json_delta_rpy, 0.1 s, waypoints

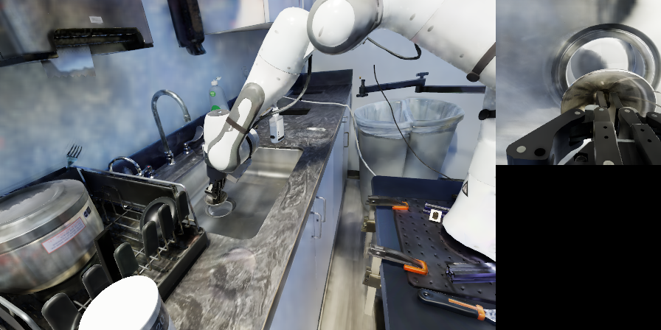R 729 -101 -111, 24 -1 -97, 4 100 0, 9. Camera 294 536 402, 36 -81 -46, -93 -34 -14

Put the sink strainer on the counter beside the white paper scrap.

{"arm": {"position": {"x": -13.2, "y": 1.7, "z": 5.2}, "rotation": {"roll": 0.1, "pitch": 2.1, "yaw": 0.1}, "grip": 0.00}}
